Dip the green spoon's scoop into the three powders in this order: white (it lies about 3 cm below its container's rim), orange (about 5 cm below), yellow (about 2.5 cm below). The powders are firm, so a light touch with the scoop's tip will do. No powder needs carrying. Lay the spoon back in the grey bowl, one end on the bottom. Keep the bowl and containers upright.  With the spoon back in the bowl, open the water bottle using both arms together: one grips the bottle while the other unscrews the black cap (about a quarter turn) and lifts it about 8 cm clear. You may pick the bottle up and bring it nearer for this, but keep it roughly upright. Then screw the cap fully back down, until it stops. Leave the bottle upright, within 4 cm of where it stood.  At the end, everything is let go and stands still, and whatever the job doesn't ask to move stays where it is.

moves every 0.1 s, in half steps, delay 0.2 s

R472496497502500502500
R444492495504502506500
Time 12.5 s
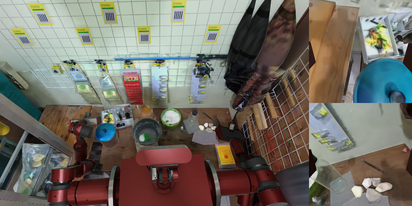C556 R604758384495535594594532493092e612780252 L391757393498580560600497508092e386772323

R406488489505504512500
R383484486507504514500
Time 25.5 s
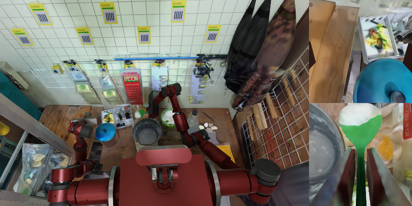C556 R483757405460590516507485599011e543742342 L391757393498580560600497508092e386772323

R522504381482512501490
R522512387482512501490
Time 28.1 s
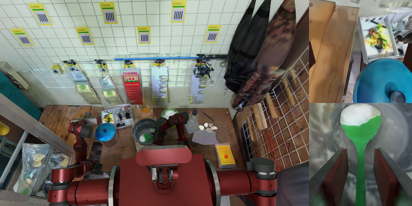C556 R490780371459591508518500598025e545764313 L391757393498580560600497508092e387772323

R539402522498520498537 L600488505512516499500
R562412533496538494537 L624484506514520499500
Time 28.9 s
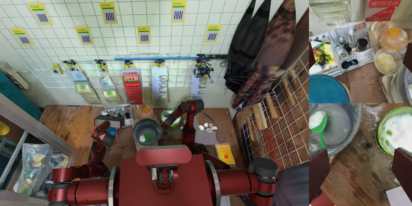C556 R518755385478595522575502566062e544753331 L438751396516566574598497482092e410776321

R582494538502572496500 L636502501514518499500
R578496536502572498500e515498519 L636506501514518497500e567514449
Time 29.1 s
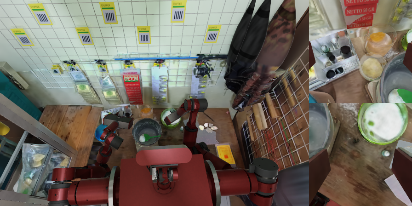C556 R528755390487596527590500543062e545752333 L453750396521562576597498475092e415776319

R574498534504572498500 L634516499512518497500e571514436
R572500534506570498500 L634524497512516497500
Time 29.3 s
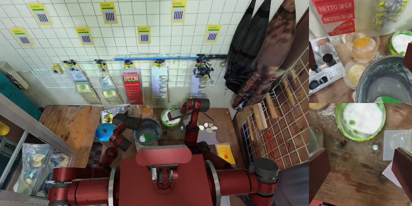C556 R536754393496595529599499517062e547752335 L467751397526557578595499468092e421778314

R568500532506568498500 L632534495510514497500
R567500529506570498500 L630540495510514497500e551506437
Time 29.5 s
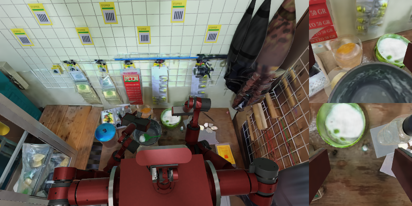C556 R544754397504595532599499490062e548752336 L482753397532553578593500462092e427779309

R557500525506560498500 L626544494508512496500e560504429
R549500521504548498500 L627548490506510494500
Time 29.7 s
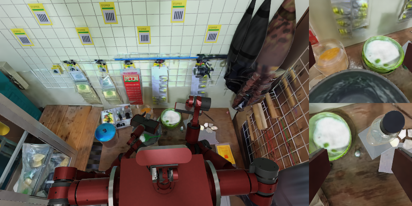C556 R551754400513594532593499464062e548751337 L496757396537550579591500457092e431780303

R535500516502536498500 L625550488508510494500
R525500511502526500500 L625554486508510496500e555492443
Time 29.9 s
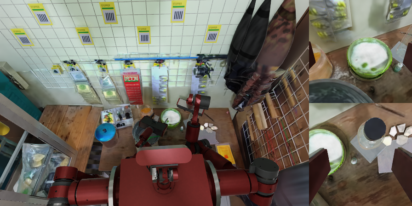C556 R556754402519593530585499447062e548750338 L509762396540547579589500454092e436780298

R514500507502514500500 L621556486508510496500e569486433
R504500502 L619558484506508494500
